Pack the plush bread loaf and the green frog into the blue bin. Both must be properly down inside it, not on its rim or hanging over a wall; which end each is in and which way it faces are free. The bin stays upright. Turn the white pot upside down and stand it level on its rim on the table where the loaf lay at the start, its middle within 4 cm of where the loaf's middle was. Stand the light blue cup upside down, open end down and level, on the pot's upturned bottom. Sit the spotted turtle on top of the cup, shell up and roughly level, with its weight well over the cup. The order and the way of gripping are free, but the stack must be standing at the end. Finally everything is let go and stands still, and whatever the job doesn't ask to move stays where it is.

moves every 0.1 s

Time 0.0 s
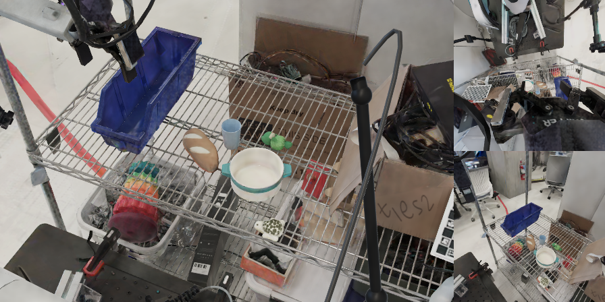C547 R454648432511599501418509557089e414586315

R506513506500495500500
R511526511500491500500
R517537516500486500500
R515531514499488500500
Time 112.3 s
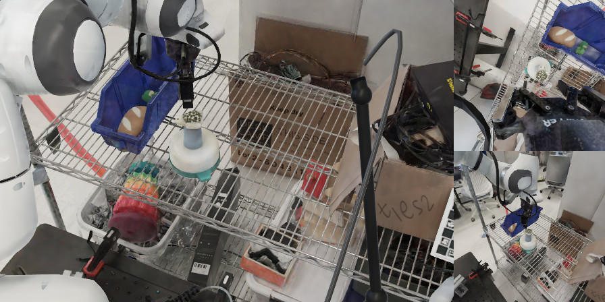C547 R478716494500600499493501600081e437603391

done
